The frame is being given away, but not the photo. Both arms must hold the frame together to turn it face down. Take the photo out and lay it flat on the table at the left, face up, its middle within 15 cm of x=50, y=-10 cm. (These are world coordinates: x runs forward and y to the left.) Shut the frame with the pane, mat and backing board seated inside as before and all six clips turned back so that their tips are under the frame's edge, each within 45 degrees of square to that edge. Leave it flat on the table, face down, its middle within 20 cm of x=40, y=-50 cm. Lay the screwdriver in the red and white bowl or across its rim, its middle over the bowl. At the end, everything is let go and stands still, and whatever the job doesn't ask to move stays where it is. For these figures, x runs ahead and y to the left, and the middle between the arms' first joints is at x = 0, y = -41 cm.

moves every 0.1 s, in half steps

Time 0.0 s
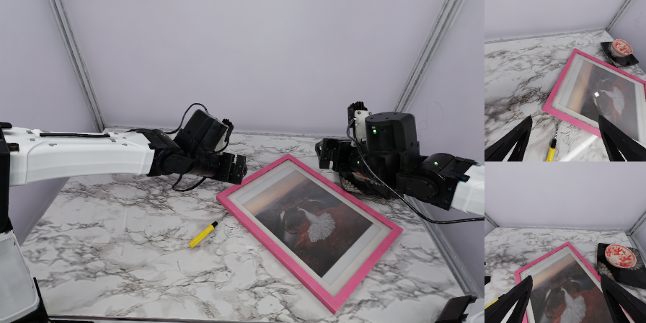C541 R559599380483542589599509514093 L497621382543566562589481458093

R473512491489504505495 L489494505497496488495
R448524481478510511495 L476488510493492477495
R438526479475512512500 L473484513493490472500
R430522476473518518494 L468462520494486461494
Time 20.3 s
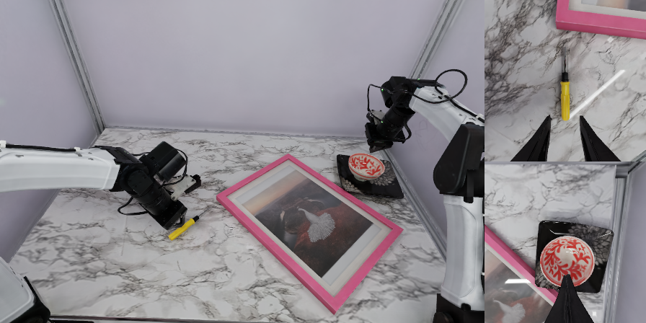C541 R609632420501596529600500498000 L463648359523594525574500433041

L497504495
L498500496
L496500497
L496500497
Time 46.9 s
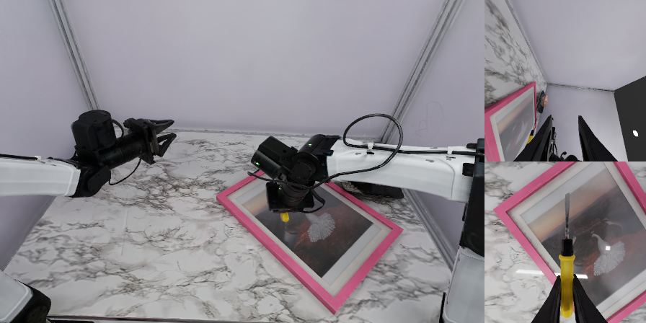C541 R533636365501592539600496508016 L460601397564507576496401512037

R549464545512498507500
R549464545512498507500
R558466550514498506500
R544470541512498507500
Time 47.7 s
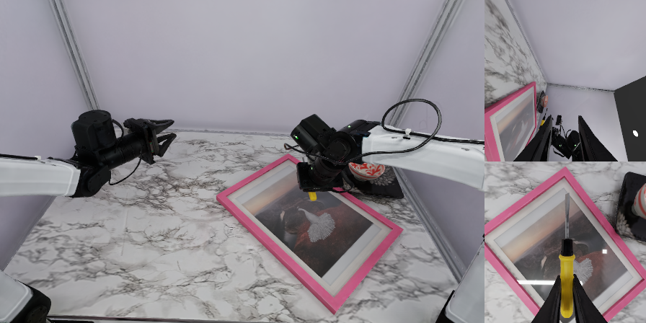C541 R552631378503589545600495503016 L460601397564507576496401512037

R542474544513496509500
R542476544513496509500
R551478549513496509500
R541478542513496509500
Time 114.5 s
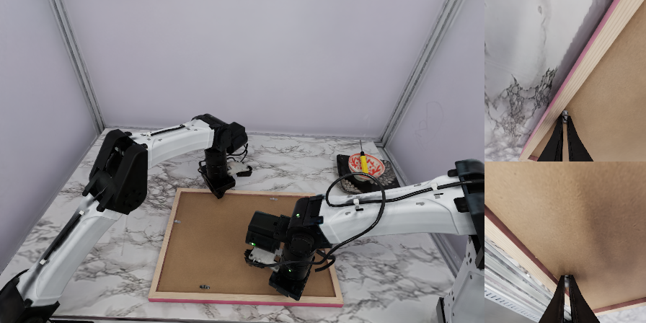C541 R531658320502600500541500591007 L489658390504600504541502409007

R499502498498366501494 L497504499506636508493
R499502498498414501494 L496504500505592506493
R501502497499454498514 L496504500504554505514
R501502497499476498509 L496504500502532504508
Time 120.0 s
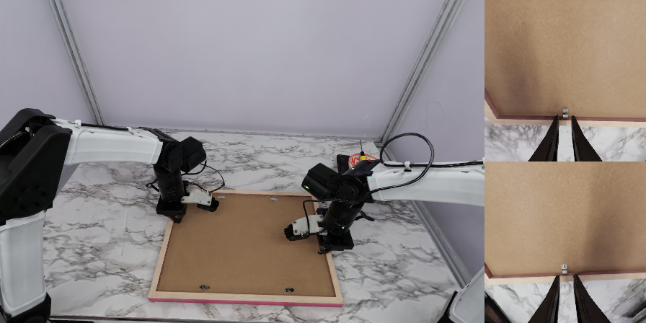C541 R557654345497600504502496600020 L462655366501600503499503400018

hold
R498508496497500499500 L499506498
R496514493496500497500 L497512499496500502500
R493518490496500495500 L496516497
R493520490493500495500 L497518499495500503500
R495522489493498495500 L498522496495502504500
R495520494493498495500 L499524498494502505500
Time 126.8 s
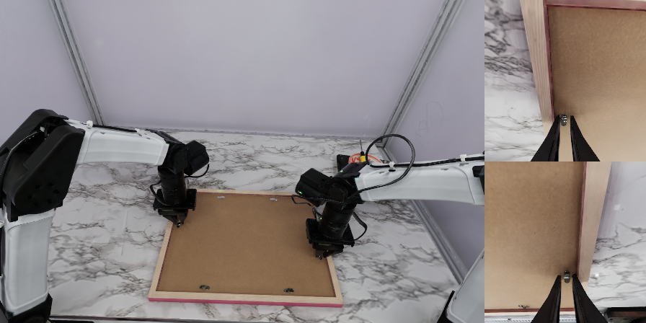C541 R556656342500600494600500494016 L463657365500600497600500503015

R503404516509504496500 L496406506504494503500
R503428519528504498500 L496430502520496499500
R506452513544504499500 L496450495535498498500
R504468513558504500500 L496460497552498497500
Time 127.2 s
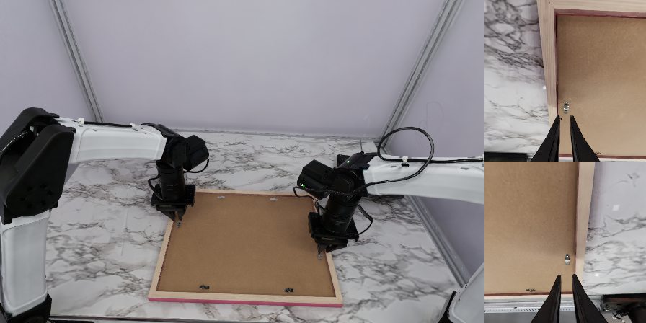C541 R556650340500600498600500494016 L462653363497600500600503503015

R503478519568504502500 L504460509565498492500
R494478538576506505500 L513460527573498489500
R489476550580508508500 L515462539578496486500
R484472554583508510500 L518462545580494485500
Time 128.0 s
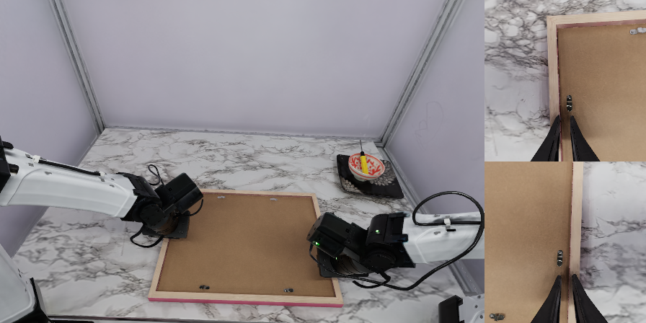C541 R558656336498589546600501502016 L461656359500587549600502495015

R479456553586512520500 L518456540579492479500
R484462548568514516500 L516464537558492483500
R485470543546514511500 L513470531539492488500
R489476537529514506500 L510472530524490490500
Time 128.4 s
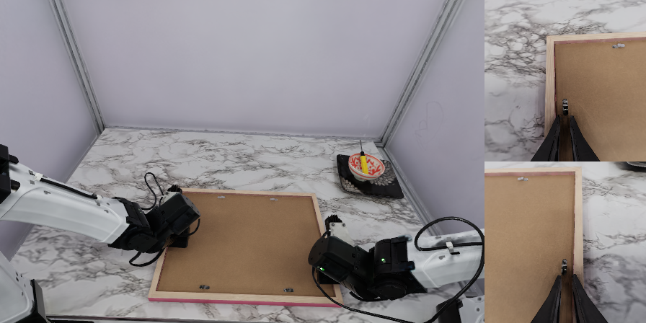C541 R557656339495576565600504503016 L462657360504576565600500494015

R490480529521512503500 L509472531519490493500
R494480523517510503500 L508470525517492494500
R494480519513508503500 L506470522514492493500
R494480514511508504500 L506470517513494494500
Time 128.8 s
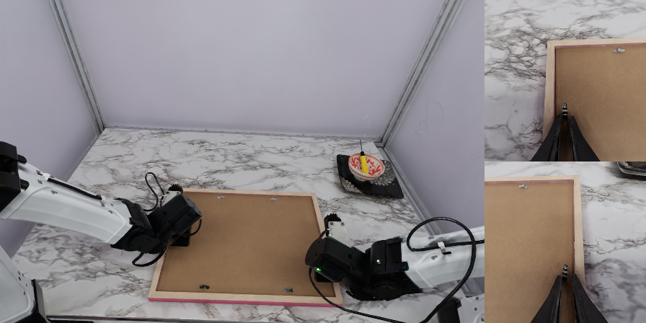C541 R556655341497573568600503501016 L462657362503573568600500495015

R494482514511508504500 L506470517513494494500
R494480514511508504500 L505470515511494495500
R495480513509506505500 L505470515511494495500
R495482512509506505500 L505472515511494495500
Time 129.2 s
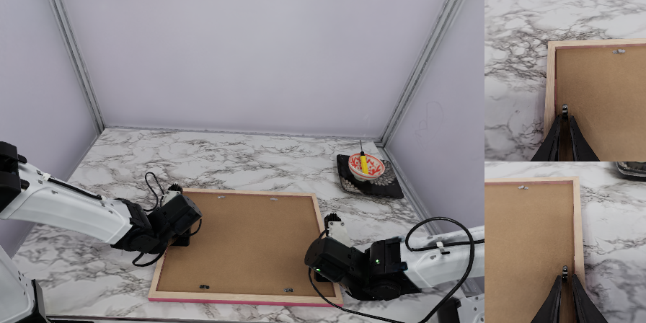C541 R556655341497573569600503501016 L462657362503573569600500496015

R495480512509506505500 L507472514510496493500
R495482512509506505500 L509474513508496494500
R495482512508504503500 L510476511507498492500
R494482510508504503500 L509478509505498493500
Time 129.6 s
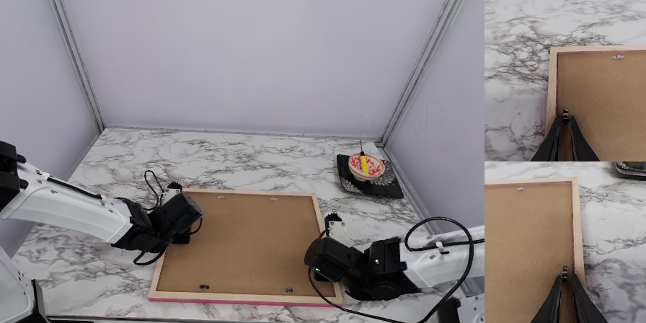C541 R556655341498572569600504499016 L462655363502571571600500497015

R494482510508502503500 L507486505504498494500
R495484509507502501500 L505492502
R495486507507500501500
R495490504
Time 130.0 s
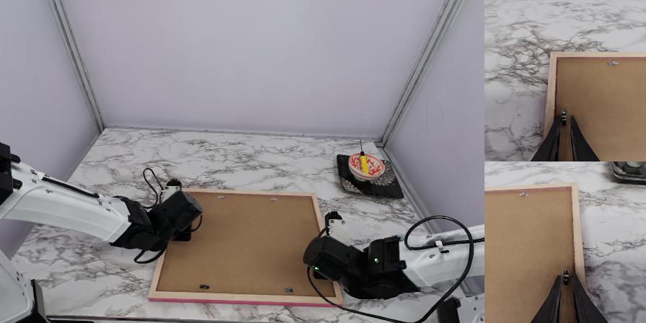C541 R556654342498571571600504498016 L463654364503569572600498498015

R496494502
R498496501
hold
hold
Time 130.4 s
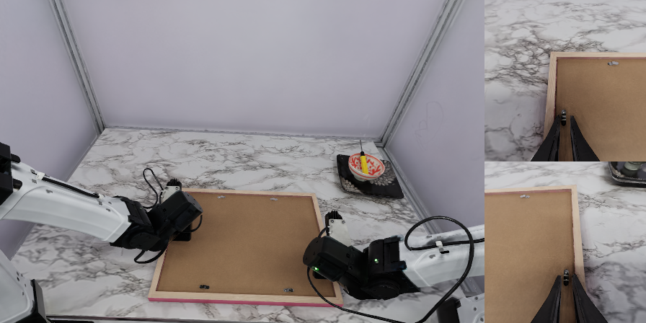C541 R556654342498570571600504498016 L463654364503569572600498498015

hold
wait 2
R500504500497500499500 L495508504497500504500
R502510499498500496500 L492514506
R501516497497500495500 L491518509496500506500
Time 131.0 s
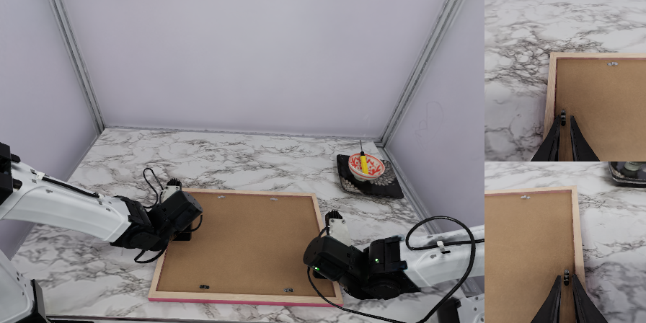C541 R556653342498570572600504498016 L463653364503569572600497499015

R501516497497500495500 L492518506495500507500
R502518499496500493500 L491522504495500507500
R502516499496500493500 L493522504495502507500
R500516500496500493500 L492526502493502508500
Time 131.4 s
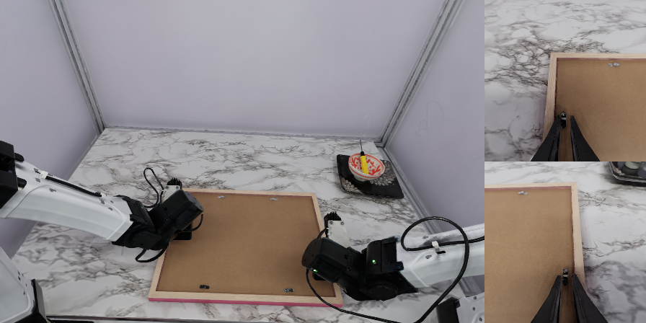C541 R556655342499570571600502499016 L463654365502569572600498499015

R498516501496500493500 L492528502493502508500
R498516501496500493500 L494528501493502508500
R498518501496500493500 L494526501493502508500
R500514500496500495500 L496522502495502507500
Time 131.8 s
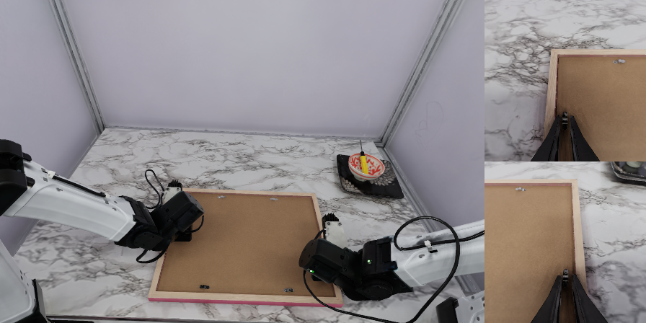C541 R556656342501571570600500499016 L463656365501570571600500500015

R500512500 L496518502495502507500
R502510499 L496516500495502507500
R502510499 L494516501495502504500
R502510499 L493516499495502507500
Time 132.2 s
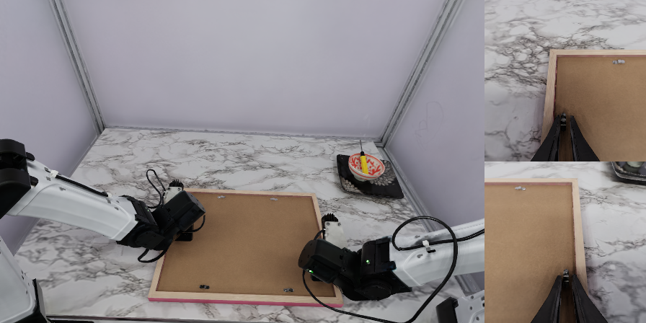C541 R556657342501571570600500499016 L463656365500570571600500500015

R502510499 L493516499495502507500
R502510499 L495512498495502504500
R502508499 L496506497
R504506498 L496506497
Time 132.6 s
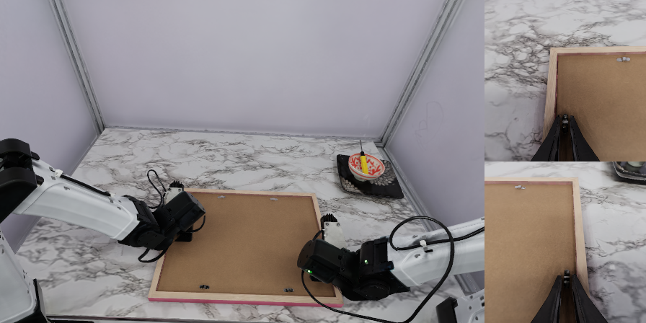C541 R556657342502571570600499499016 L462657365499571570600502499015

R503506496 L498506496
R503506496 L498506496
R503506496 L497506495
R503506496 L497506495
R503504496 L498506496
R503504496 L498506496
R501504497 L498506496
R503504496 L498506496
R503504496 L498506496
R503504496499500498484 L496504497498500501484
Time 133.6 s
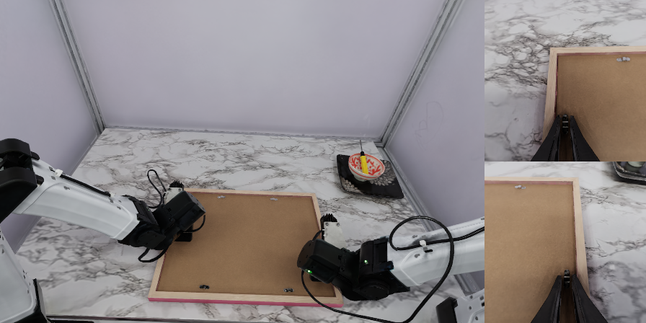C541 R556657342502571570600499499012 L462657365500571570600502499011

R503504496499500498484 L496504497498500501484
R503504496499500498493 L496504495498500501493
R504504498499500498494 L496504497498500501493
R504504498499500498494 L496504497498500501494
R504504498 L496504497
R504504498 L496504497
R504504498 L496504497
R504504498 L496504497
R504504498 L496504497
R504504498 L496504497
R504504498 L496504497
R504504498 L496504497
R504504498 L496504497
R504504498 L496504497
R504504498 L496504497
R504504498 L496504497
R504504498 L496504497
R505496502 L496496497
R506490504499502498494 L497490499
R506482504 L498482501
R503474505 L499476503
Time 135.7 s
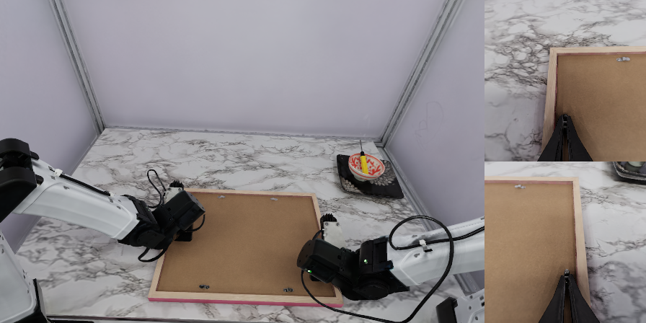C541 R556657342502572570600499499007 L462657365500572570600501499007

R503460505 L499460503
R503446505 L499446503
R504434505 L502434504
R504426509506502499494 L503424510
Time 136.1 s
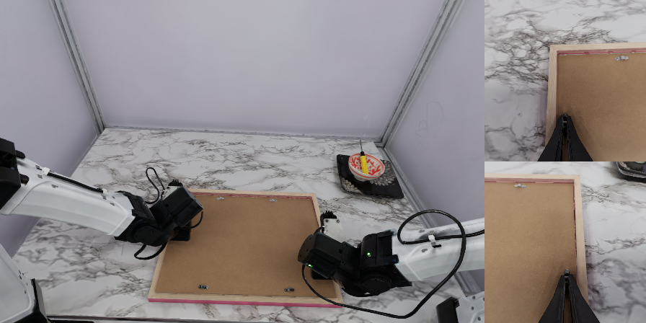C541 R555654341501575566600499500007 L462656363501575566600501497007

R506436513511504499494 L503428516509498500494
R506446517513504500494 L503436521513496500494
R509456518515504499494 L505446520516496501494
R508458521516504501494 L506448522518496500494
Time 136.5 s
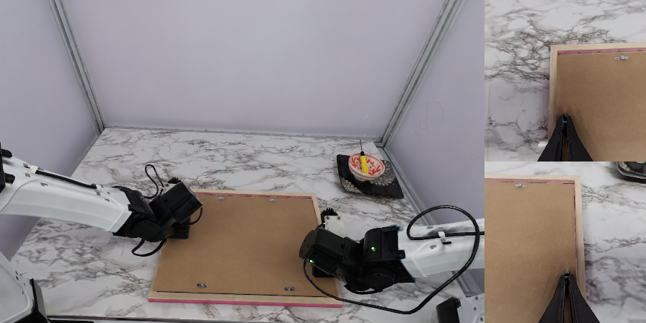C541 R555652340501577564600499501007 L462654363501577564600501497007

R506458522518506500494 L507448523518496500494
R507458523518506500494 L507446523518496500494
R506460522518506500494 L505450524518496500494
R506466522517506498494 L502458521518496500494
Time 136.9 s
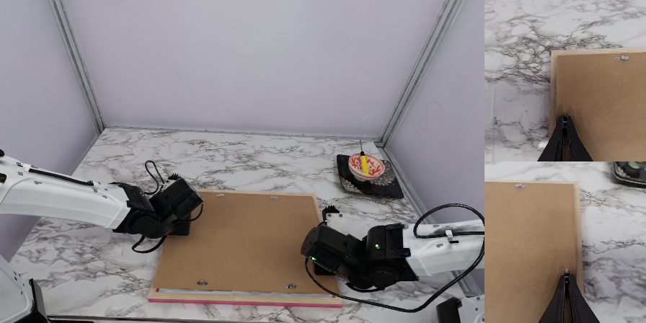C541 R555649341500576565600499500007 L462650364501576565600502497007

R506476517514504497494 L502472517513496500494
R504486513510504497494 L499484512511496499494
R504492509508504498494 L500492509507498501494
R503496505 L500498504
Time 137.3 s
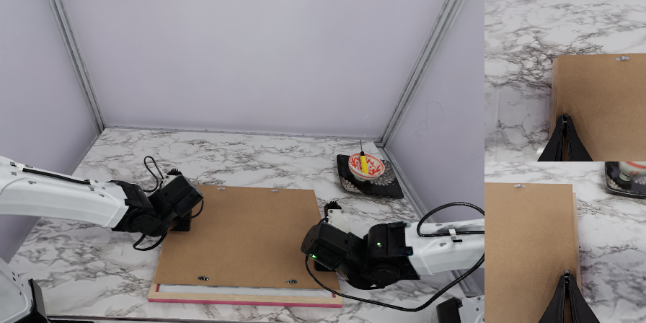C541 R556647343502573569600498499007 L462647365500573569600501498007

R502500504
L497502499
R500504500 L497504499
R499504498 L496506497
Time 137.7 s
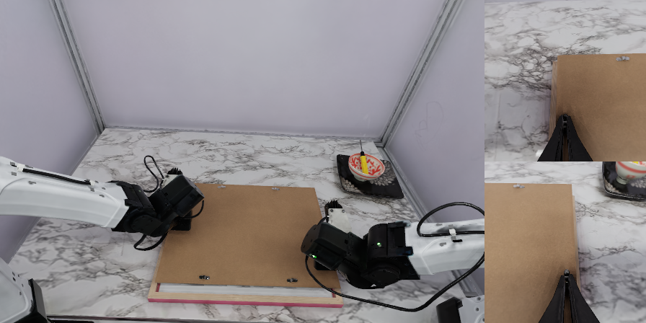C541 R556646343503571570600498498007 L463647366500572570600501498007

R499504498 L496506497
R499506498 L496506497
R499506498 L496506497
R499504498 L496506497
R501504497 L496506497
R501504497 L496506497
R501504497 L496506497
R500502527 L496504524
R498500559 L494502552
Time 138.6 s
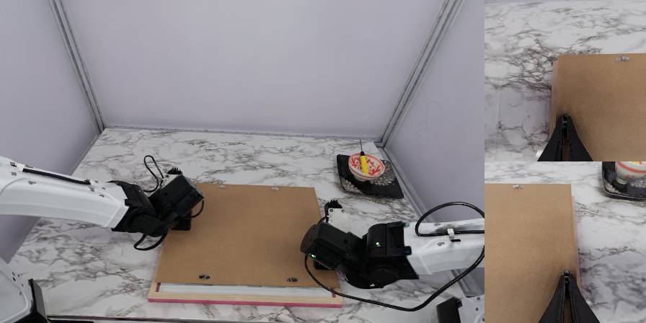C541 R556646345503571570600498497007 L463647366500571570600502498007

R496498582 L495498576
R490494594 L495498589
R487492591496492500494 L494498592
R486492589496490500494 L492498588
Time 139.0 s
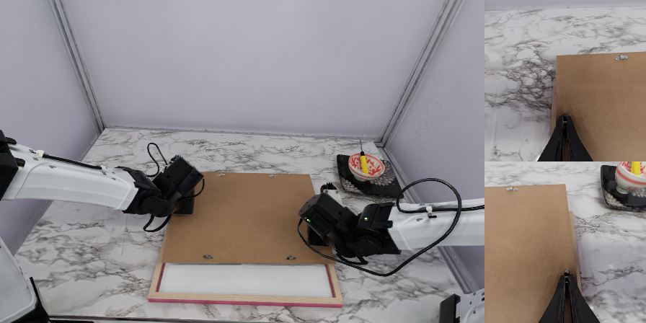C541 R556646359506571570600499493007 L462646378499571570600502499007

R486492589497488499494 L493498590
R484492590497488499494 L492496593
R485492592497488499494 L492496593
R484490595497488499494 L495494594
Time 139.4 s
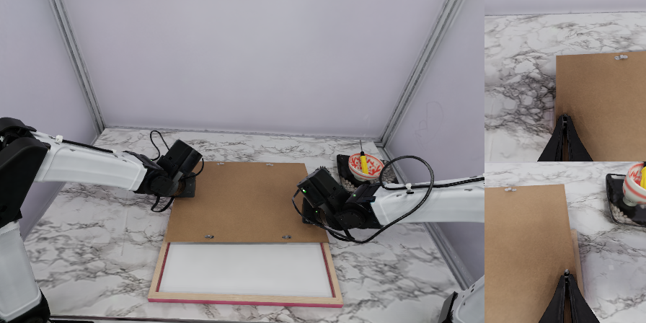C541 R555646373506572569600499493007 L461646391498572569600502500007

R487488596500488500494 L496492596
R486488594500488500494 L497490595
R486490594500488500494 L497490595
R484492595500488500494 L497492595
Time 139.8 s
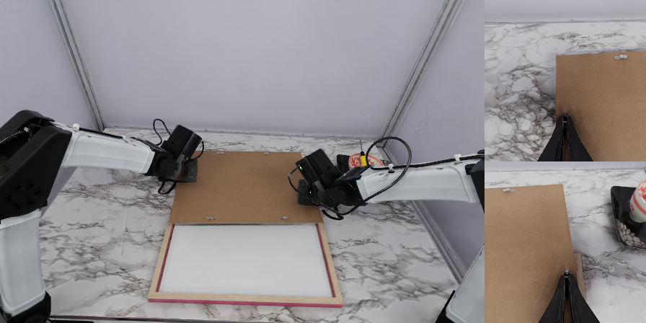C541 R555645387506572569600499493007 L461645405498572569600502501007

R485492592500486500494 L497492590
R488494593500486500494 L500494591
R489494595500486500494 L501494593501506497494
R489492590502486499494 L502492590501506497494
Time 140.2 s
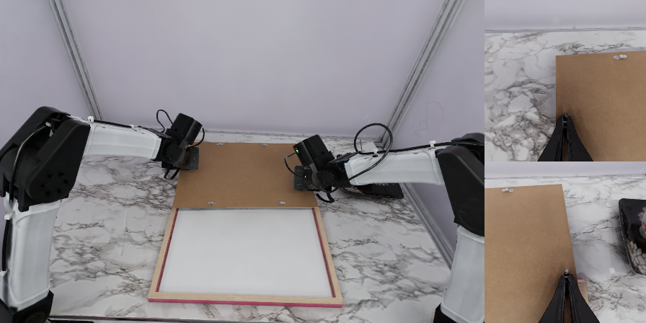C541 R555646401506573568600499493007 L460646417497573569600503501007

R489494592502486499494 L502494590501506497494
R489496592500488500494 L505496591501508497494
R490496585500488500494 L504498585500508496494
R491506578500488500494 L506500589500508496494
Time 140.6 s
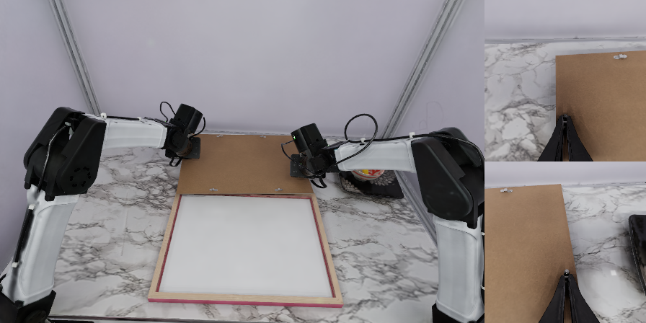C541 R554648415506573568600499493007 L459647430496573569600504502007

R493518568500486500494 L506502590500508496494
R492514553502486499494 L507500577502508495494
R489532541501486497494 L503512570501506493494
R487540529503484496494 L500516558503506492494
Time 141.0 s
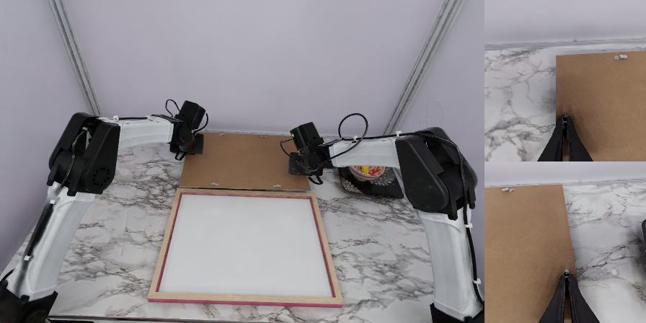C541 R555653421506574567600500492007 L461651439496574567600506500007

R486534527504484498494 L498506555505504491494
R488522521505484497494 L498508546506504490494
R489508519505486497494 L499504538508502489494
R490502516505486497494 L500504536508502489494
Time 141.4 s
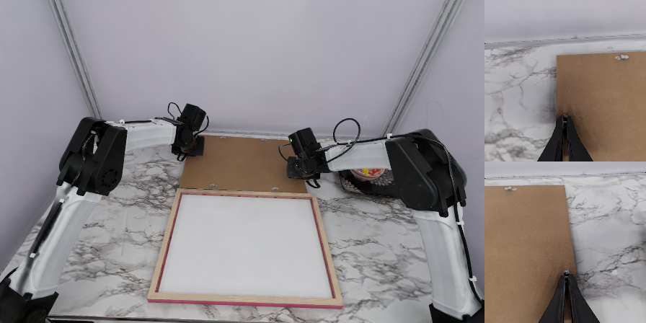C541 R555658422505574567600500493007 L460655442496575566600506499007

R491502513505488497494 L500510536508502489494
R490502512504488498494 L501508533506502490494
R491506509504488500494 L499510530506502490494
R488512508503488501494 L497510526507502492494
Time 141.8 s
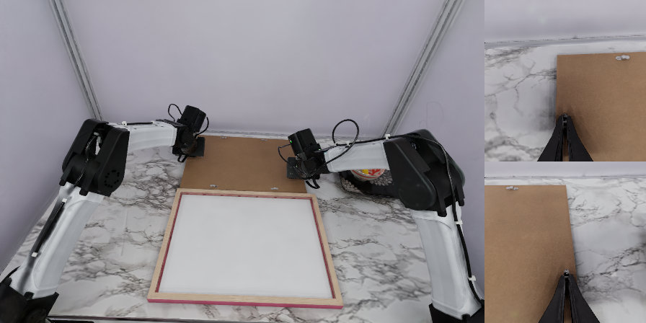C541 R555659423506573568600498493007 L461657444497574567600505499007

R488514508503488501494 L496510524505502493493
R490512507503488501494 L497514521505502493494
R489512505501488502494 L496520520505502493494
R488510503501488502494 L497520517504502494494
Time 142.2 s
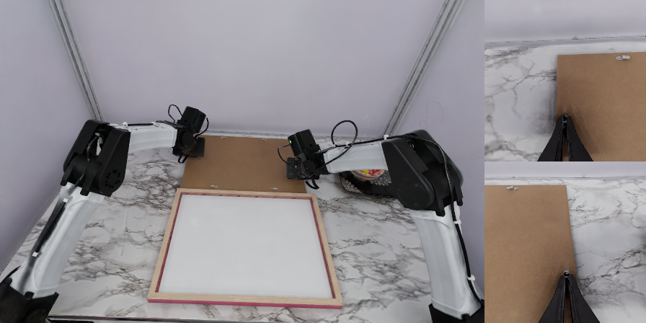C541 R555659424506572569600498493007 L461658445497574568600505499007

R490508503501488502494 L497518517504502494494
R489508501499488503494 L496518515504502494494
R489508501499488503494 L496516515504502494494
R489506501499488503494 L495514513502502495493
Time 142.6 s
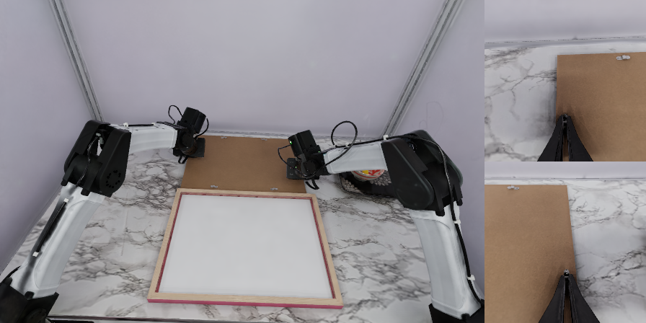C541 R555659424506572569600497495007 L461659445497573568600504499007

R488506499499490503494 L495514513502502495493
R488506499497492504494 L495512512502502495494
R489504496497496504494 L496512511502502495494
R489504496 L497508508
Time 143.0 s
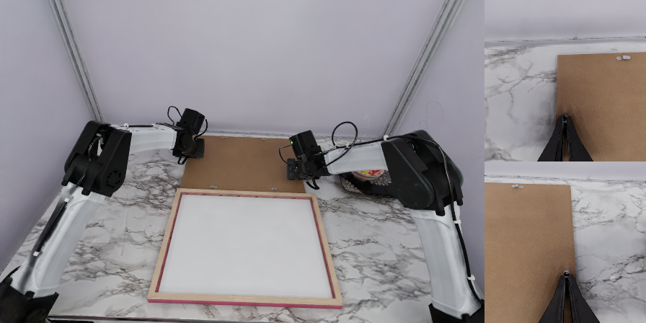C541 R554660424503572570600497498007 L461660446498573569600503499007

R492504497 L499504507
R495504498
R496502497
hold
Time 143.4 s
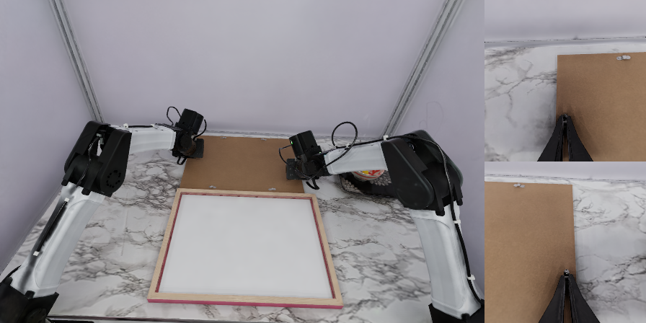C541 R554660424502572570600497499007 L460660447499573569600503498007

hold
hold
R502502499499504503516 L502498499499500498516
R502502499498502501516 L502498499499500498516
R502500499500502500515 L502498499499500498514
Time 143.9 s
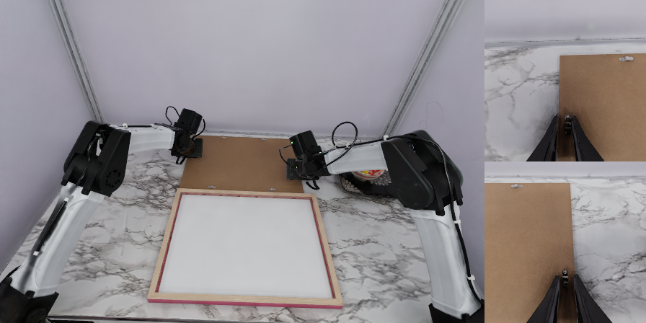C541 R554660424502572569600499497022 L459660447499572569600503499021

L509498496
L515498495
L515498495
L515498495
R500480500 L513478494
R500460500 L509458496
R500440500 L507440496
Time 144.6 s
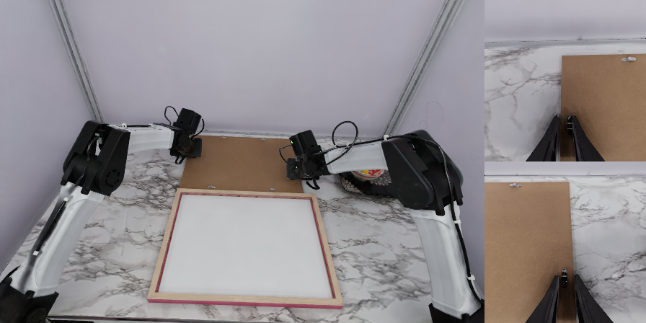C541 R554660424503573568600499497023 L458661447498573568600503499021

R501422502 L507420496
R494400483 L513398476
R489378463508496503500 L518376455507502496500
R487362446511496504500 L518364433505502496500
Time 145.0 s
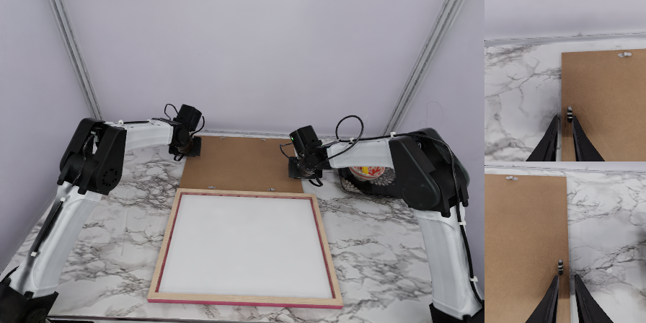C541 R555655420504577564600496498023 L458656442498576565600505498021

R489364432510496506500 L519362420504502494500
R501398424503500505500 L516388414497500495500
R512432420493502504500 L510426406487500497500
R518458424488504503500 L504458409480500501500
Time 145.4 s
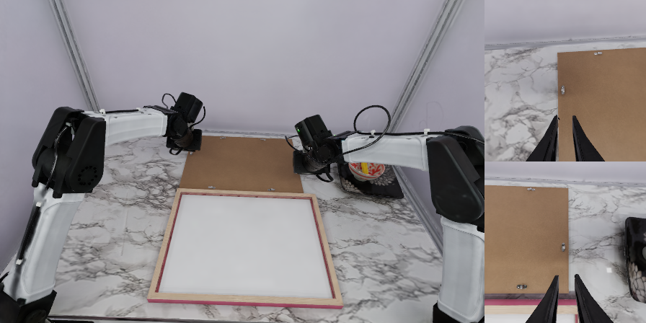C541 R555643409503578562600497500023 L461642431500577563600504496021

R519472421484504503491 L504476404476500501508
R519476415483502506491 L506482399471500501508
R519476411481502507494 L509480391470500499506
R511474432487502509500 L510472415479500497500
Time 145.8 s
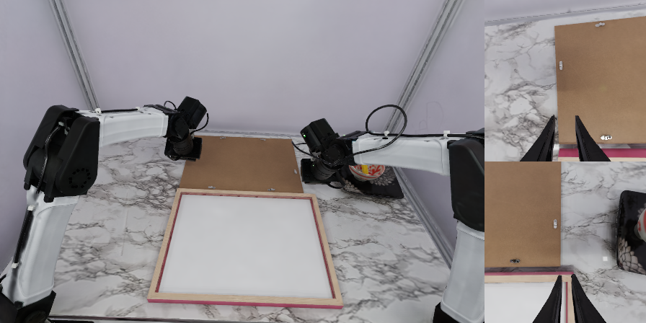C541 R559643397504586552600495499014 L462644418497586552600506494029

R509474433487502509500 L510474411478500495505
R511480428484502508500 L508476407476500496500
R517486412479502508500 L508482394470500497500
R512482429486500507500 L509478413476502496500
